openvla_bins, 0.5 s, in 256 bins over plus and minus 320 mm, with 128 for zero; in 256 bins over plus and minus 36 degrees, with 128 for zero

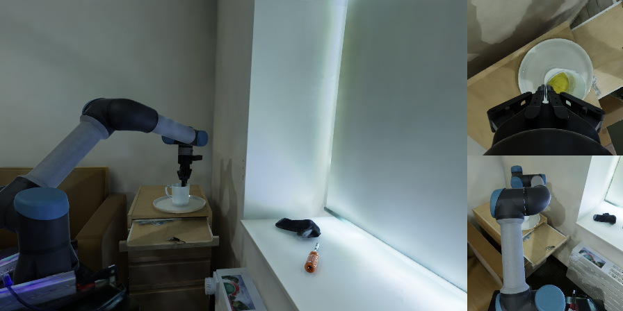R -260 151 1531, -5 100 6, -30 4 -95, 6. Camera 508, 2 -99 -14

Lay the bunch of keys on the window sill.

128 122 127 128 128 128 85
